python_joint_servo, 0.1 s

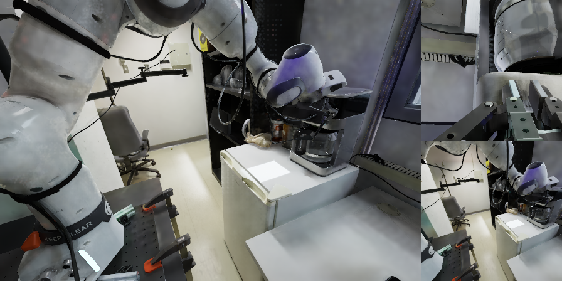R joints 3 40 1 -94 29 174 -32, 836 25 263, 66 10 -75, -15 99 1, 12. Camera 190 -389 501, 34 84 -42, 91 -40 -7
arm.servo_j([0.047, 0.694, 0.019, -1.645, 0.505, 3.039, -0.562])
arm.gripper.move(0.012)

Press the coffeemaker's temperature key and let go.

arm.servo_j([0.012, 0.535, 0.073, -1.869, 0.541, 3.098, -0.613])
arm.gripper.move(0.053)
